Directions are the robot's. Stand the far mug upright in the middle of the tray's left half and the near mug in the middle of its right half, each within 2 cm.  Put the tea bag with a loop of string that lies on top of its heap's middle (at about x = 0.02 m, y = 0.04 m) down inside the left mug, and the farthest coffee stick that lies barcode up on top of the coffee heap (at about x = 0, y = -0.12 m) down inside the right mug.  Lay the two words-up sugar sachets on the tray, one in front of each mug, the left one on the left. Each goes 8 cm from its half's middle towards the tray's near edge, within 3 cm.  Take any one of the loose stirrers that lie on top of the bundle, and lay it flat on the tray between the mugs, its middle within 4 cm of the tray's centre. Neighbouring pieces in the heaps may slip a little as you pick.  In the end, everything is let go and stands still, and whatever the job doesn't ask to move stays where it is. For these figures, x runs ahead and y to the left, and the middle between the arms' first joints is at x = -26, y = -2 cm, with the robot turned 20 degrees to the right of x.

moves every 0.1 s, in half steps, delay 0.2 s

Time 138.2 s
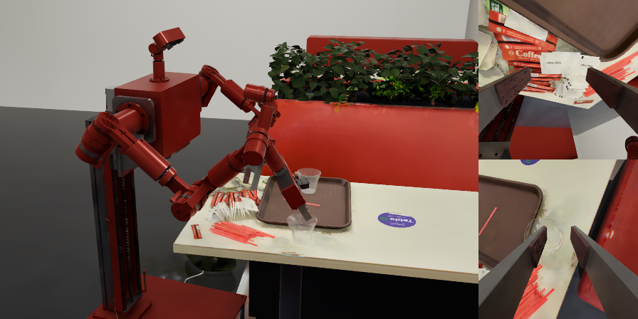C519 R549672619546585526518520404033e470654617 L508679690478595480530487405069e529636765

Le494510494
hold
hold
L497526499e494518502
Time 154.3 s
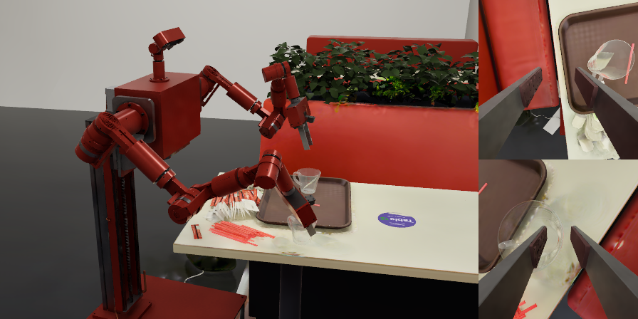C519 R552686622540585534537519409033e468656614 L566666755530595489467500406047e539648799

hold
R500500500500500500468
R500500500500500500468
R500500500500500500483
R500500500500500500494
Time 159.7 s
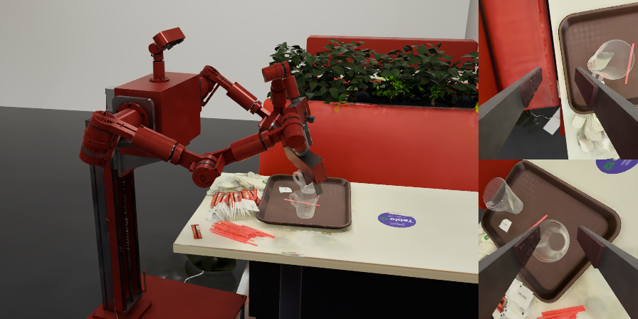C519 R558672668527586543555523419052e478635629 L566666755530595489467500406047e539648799

R398512541474424505500e504468501
R387514524473416508500e504462499
R382514502474416511500e503462497
R387512481476422515500e503462497
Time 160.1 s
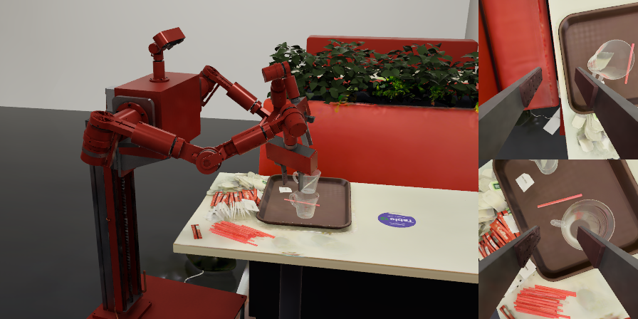C519 R538674677502593536589514458052e479630629 L566666755530595489467500406047e539648799

R399506467479430518500e503462497
R416500462483444519500e501466497
R439496467488460515500e501474497
R464496477493476509500e499484498
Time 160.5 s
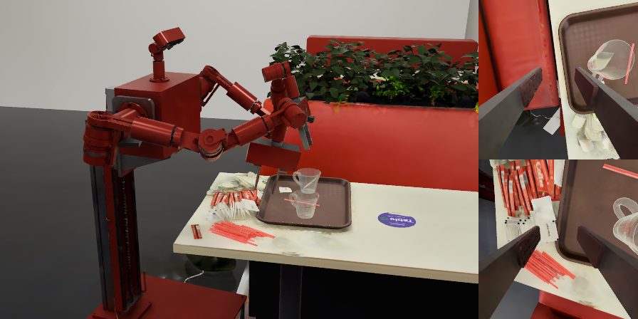C519 R516676671476596516597523505052e479623628 L566666755530595489467500406047e539648799

R488498490497490503500e501494502
hold
hold
hold
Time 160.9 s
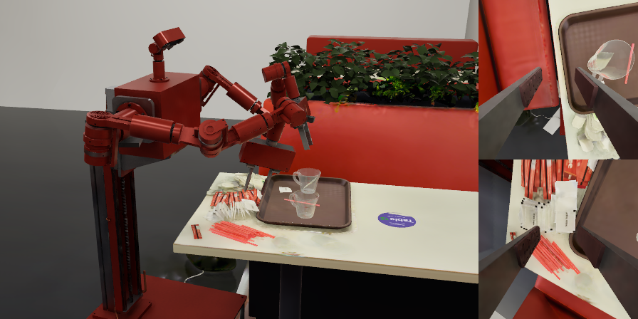C519 R511675669471595510595527515052e479621628 L566666755530595489467500406047e539648799

hold
R500534500e499522496
R497598499e494562489
R493614498501498502500e490572489
R492560496e494538496
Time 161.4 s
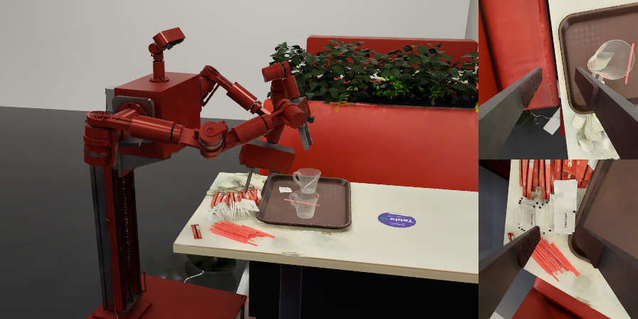C519 R511687669471595510595528515052e479625627 L566666755530595489467500406047e539648799

R498512501
R503512497
R499506498
hold
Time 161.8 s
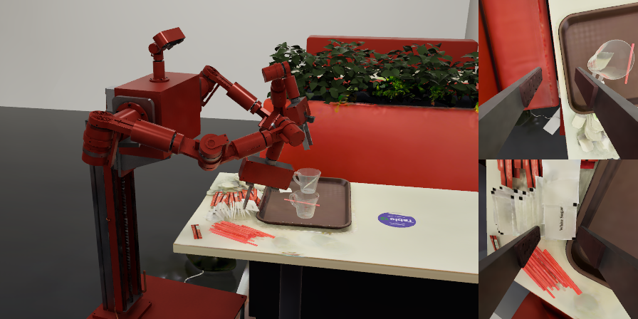C519 R510691669470595510595528516052e478630626 L566666755530595489467500406047e539648799

hold
hold
R502500499500500500483
R500500500500500500483
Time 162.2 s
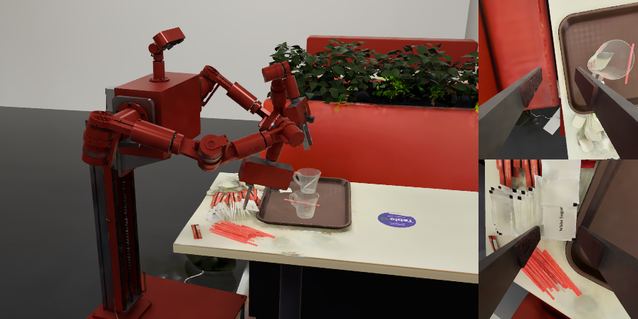C519 R510691668470595510595528516047e478631626 L566666755530595489467500406047e539648799

R500500500500500500492
R500500500500500500493
R500500500500500500493
R500500500500500500493
R503496490499500496490
R504494482500500494490
R503494480501500496504
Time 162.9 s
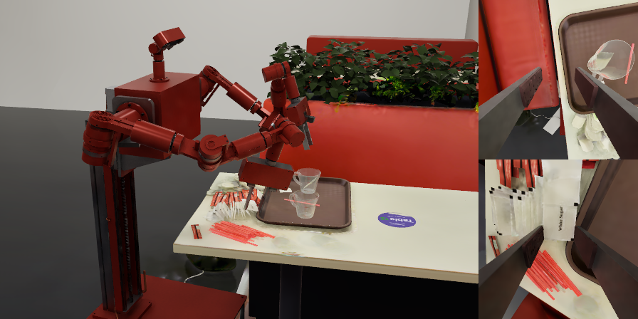C519 R511691667472596510595526516041e478631624 L566666755530595489467500406047e539648799

R501496485501500496500
R501486491500500494500
R500476494501500491500
R501472497500500489500
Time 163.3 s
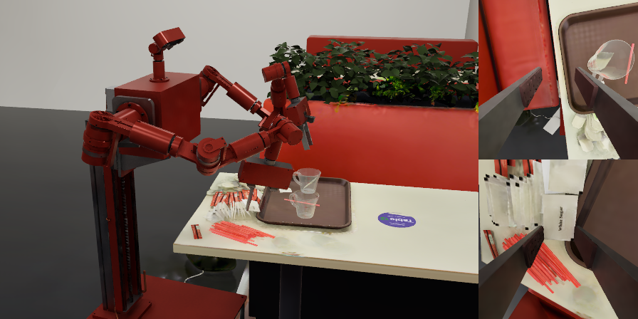C519 R511689664476597510596523516041e477632621 L566666755530595489467500406047e539648799

R501474497500500489500
R501474496500500489500
R502474495500500489500
R501484497
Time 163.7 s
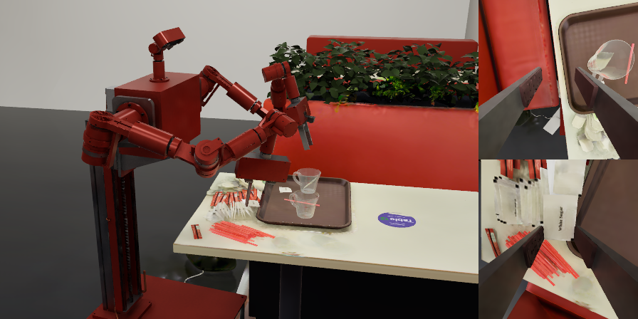C519 R511683664484598510598514516041e477632617 L566666755530595489467500406047e539648799

R500496500
hold
hold
R528506513501506491500e501502508
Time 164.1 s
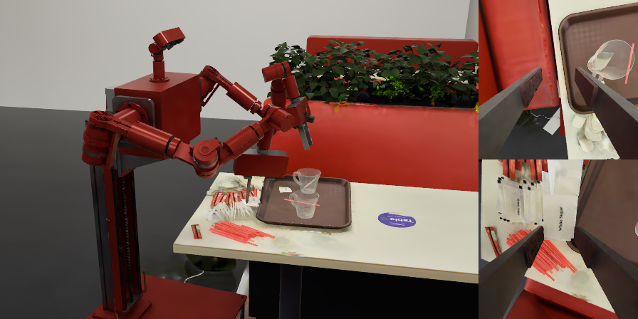C519 R512682664487599510598511516041e476632617 L566666755530595489467500406047e539648799

R589516540504520471500e503510525
R631516557508528457500e504516535
R606508547506520464500e503512531
R546502522503508484500e501506515
R508500505
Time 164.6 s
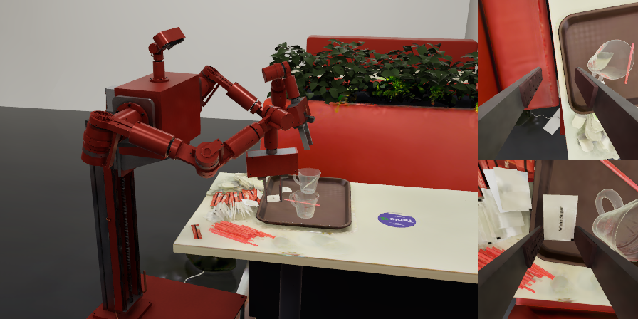C519 R533684672512598514599488501041e477633620 L566666755530595489467500406047e539648799

hold
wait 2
R501526497e497516497
R499574496e487544492
R494584496e484550491
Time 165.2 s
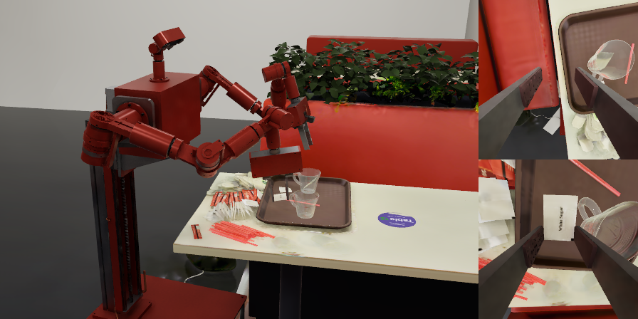C519 R534688673514598515599486500041e476637621 L566666755530595489467500406047e539648799

R495544498e492526495
R498510501
hold
hold
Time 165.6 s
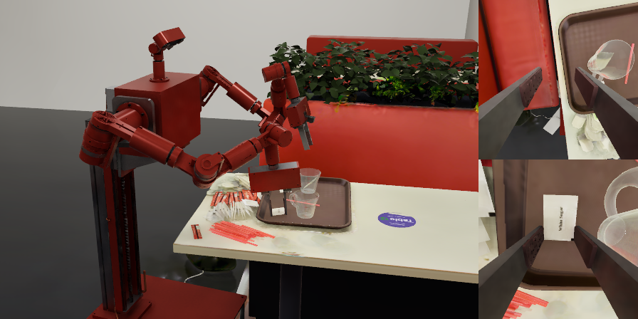C519 R533697673513598515599487500041e475642620 L566666755530595489467500406047e539648799

hold
R500500500500500500514
R500498500500500500507
R500488500
R500476500
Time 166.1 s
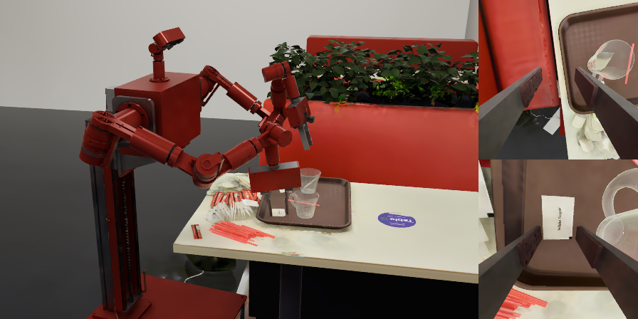C519 R533697673513598515599487500051e475641620 L566666755530595489467500406047e539648799

R502470499
R502470499
R500472500
R500484500
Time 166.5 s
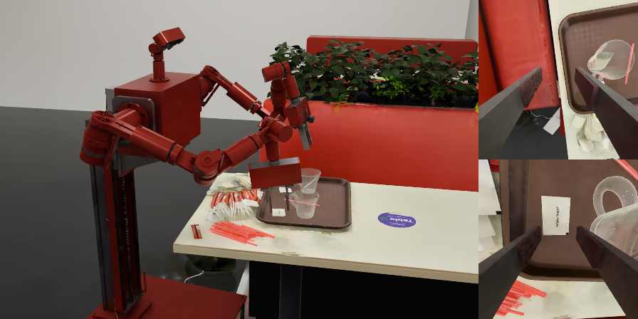C519 R533691672513598514599486500049e475639620 L566666755530595489467500406047e539648799

R500496500
hold
hold
R496492512e501494504
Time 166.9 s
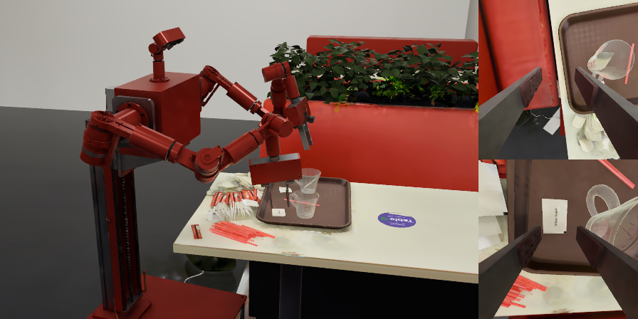C519 R533690672513598514599486500049e476636621 L566666755530595489467500406047e539648799

R487476545503496497500e505480509
R468458582504492494500e509464514
R442452604504490494500e511448519
R414460610501488497500e510438522
R391476597497488503500e509434524
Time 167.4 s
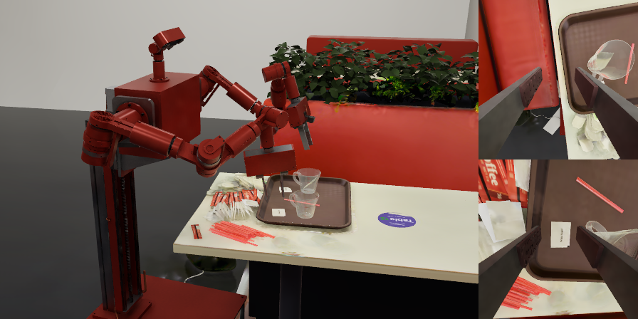C519 R523681690515597518599484504049e478628624 L566666755530595489467500406047e539648799

R381492571494492506500e507436525
R387506541491494510500e503442520
R409512518491496510500e500454517
R444510505491500505500e500472511
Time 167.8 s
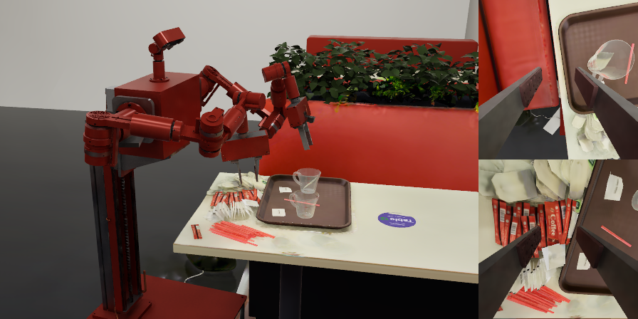C519 R500680703508599514599490510049e479618628 L566666755530595489467500406047e539648799

R479504501e500488506
R496500499
hold
hold
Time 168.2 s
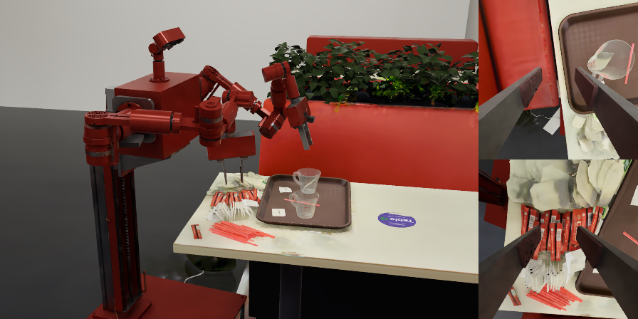C519 R495681704507599511599492510049e479615630 L566666755530595489467500406047e539648799

hold
R501524502501500504500e500516500
R499570503499502509500e501544504
R494580502500502511500e500550506
R494540502e499526503
R498508501
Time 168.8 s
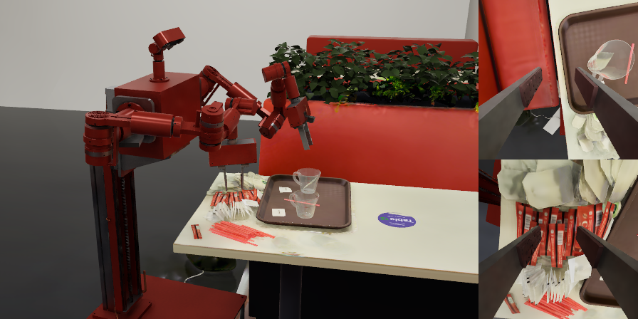C519 R494692704502599511600497509049e479619630 L566666755530595489467500406047e539648799

hold
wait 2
R500502500500500500470
R500500500500500500470
R500500500500500500484
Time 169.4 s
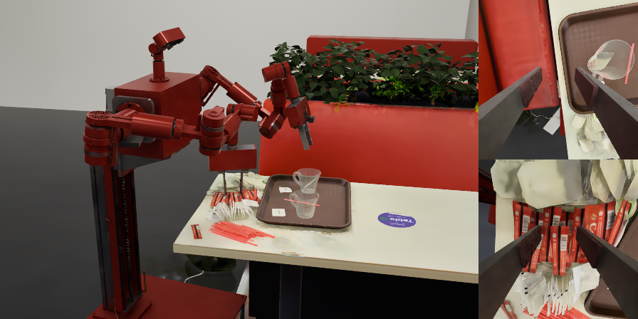C519 R496692704503599512600496508035e479621630 L566666755530595489467500406047e539648799

R497502499498500501493
R500500500500500500493
R500500500500500500494
R499488498500500500504
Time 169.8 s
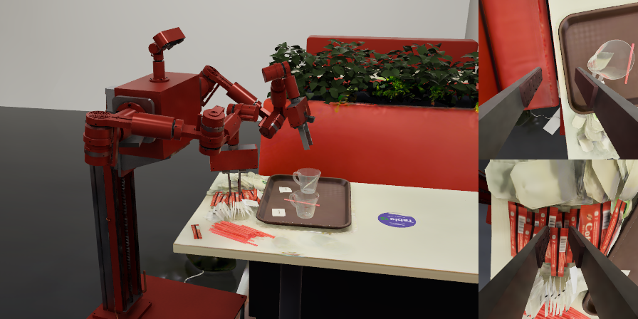C519 R496692704503599511600496509025e479620630 L566666755530595489467500406047e539648799

R501476496
R501472496
R501472496
R501472496
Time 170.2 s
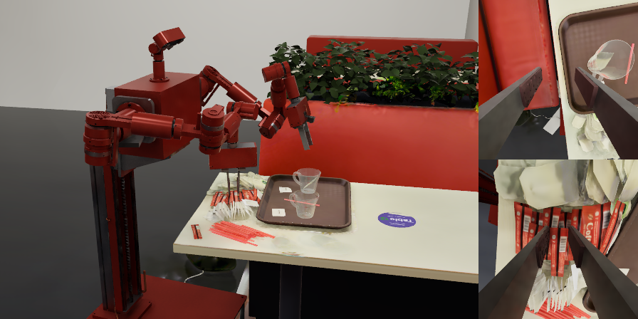C519 R494688704502599511600497509025e479618630 L566666755530595489467500406047e539648799

R503472497
R503474497
R501486497
R500496500
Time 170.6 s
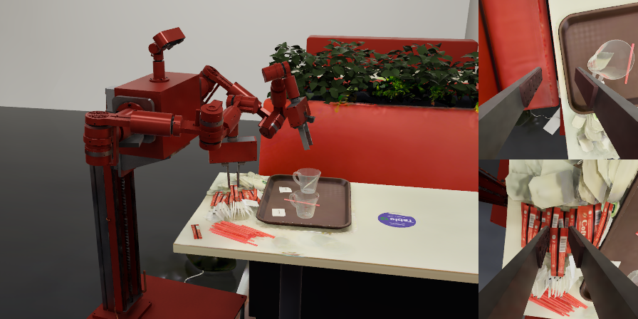C519 R495683703502599511600497509025e479616630 L566666755530595489467500406047e539648799

hold
hold
R510496509509502501500e499506492
R536482534530512500500e498528471
R575460554555526499500e495554444
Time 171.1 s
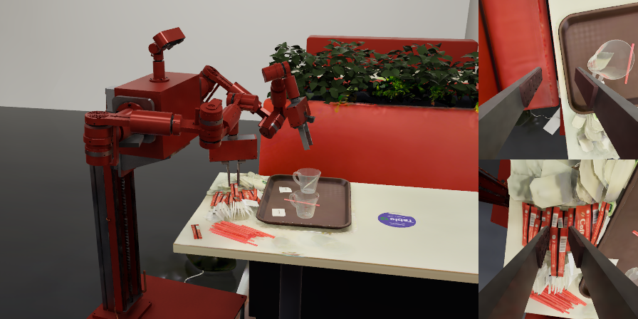C519 R495682703502599513600497509025e479618627 L566666755530595489467500406047e539648799

R621436547571538498500e485576424
R665418508580548492500e475588413
R697412450578558487500e461594405
R706420387568564482500e451588411
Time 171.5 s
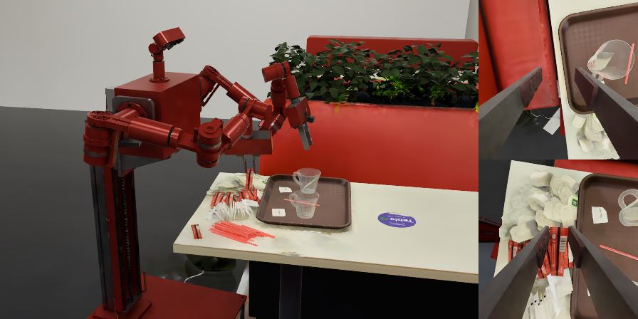C519 R519669713514581558598496481025e475629615 L566666755530595489467500406047e539648799

R683438347553564481500e449576423
R638462346535552485500e453558440
R581480394520532491500e471534466
R529494456507512495500e487514488
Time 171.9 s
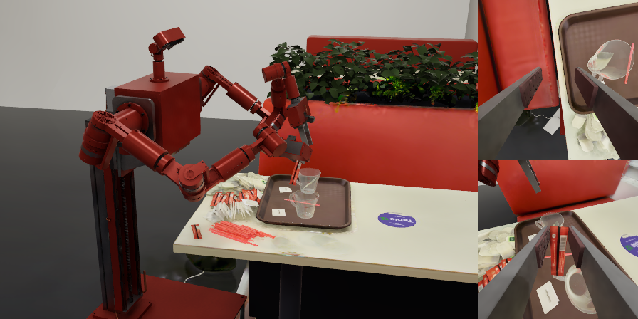C519 R557655685552550569580500440025e467644600 L566666755530595489467500406047e539648799

R504500492
hold
hold
hold
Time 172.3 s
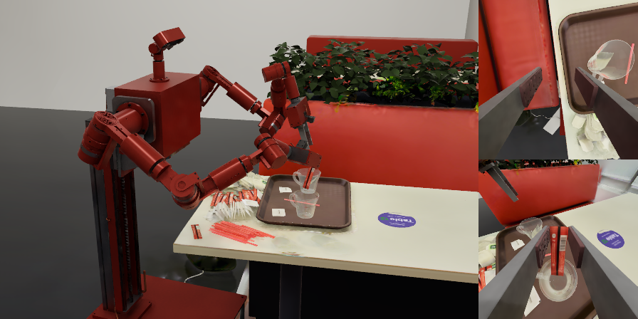C519 R561655680557547568577500436025e463650597 L566666755530595489467500406047e539648799

R502540499e491524503
R502618499e470566511
R496640499e462574512
R494576500e479540506
R498516501
hold
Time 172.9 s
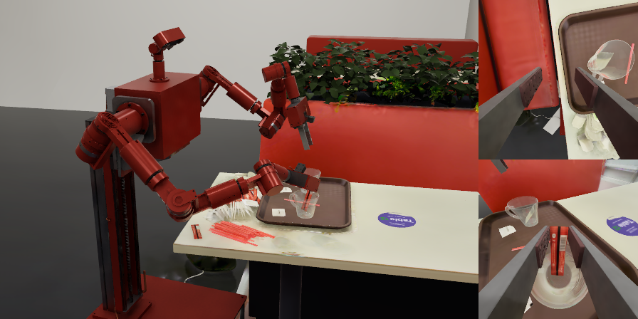C519 R560676679556547568577501436025e459658598 L566666755530595489467500406047e539648799

hold
hold
R500498500500500500514
R500498500500500500512
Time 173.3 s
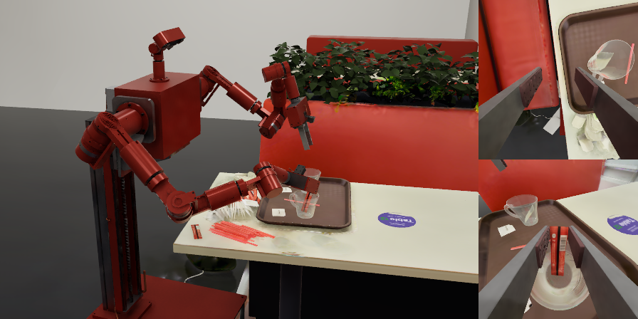C519 R560676679556547568577500436025e459659599 L566666755530595489467500406047e539648799

R500488500
R500476500
R500470500
R500470500
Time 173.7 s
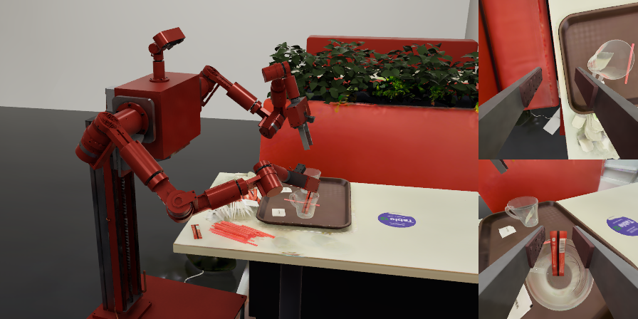C519 R560673680556547568577501436038e460658598 L566666755530595489467500406047e539648799

R500472500
R500484500
R500496500
hold
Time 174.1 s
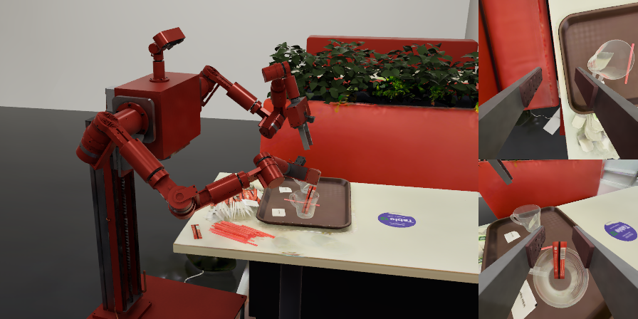C519 R560667680556546568577501436038e461655597 L566666755530595489467500406047e539648799

hold
R490490467503500501500e489502481
R463468397e460508442
R436454347e435508415
R441464372497502499500e442504429
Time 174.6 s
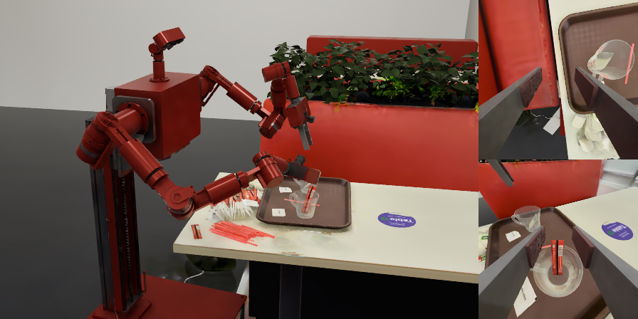C519 R555662666556546569577501436038e456655591 L566666755530595489467500406047e539648799

R473486442e474500469
R492498490
hold
hold
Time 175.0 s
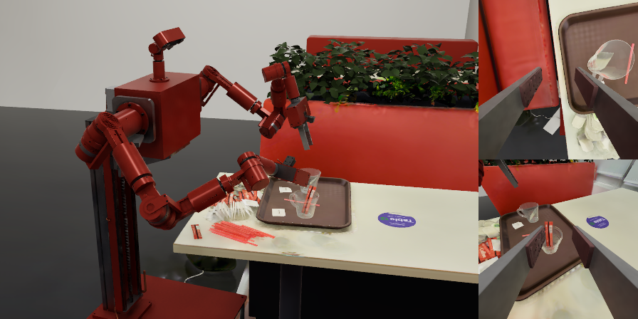C519 R550659655557546568577500436038e450656583 L566666755530595489467500406047e539648799

hold
hold
hold
hold
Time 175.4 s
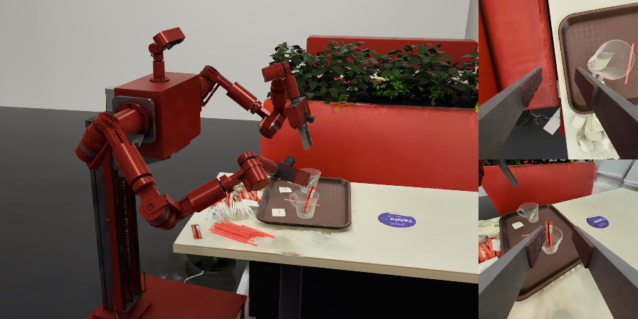C519 R550659655557546568577500436038e450656583 L566666755530595489467500406047e539648799

hold
hold
hold
hold
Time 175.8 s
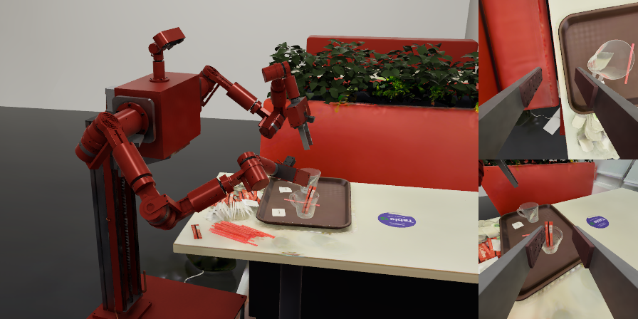C519 R550659655557546568577500436038e450656583 L566666755530595489467500406047e539648799

hold
hold
hold
hold
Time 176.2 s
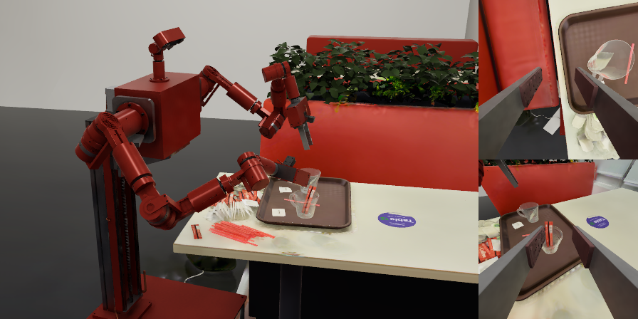C519 R550659655557546568577500436038e450656583 L566666755530595489467500406047e539648799

done
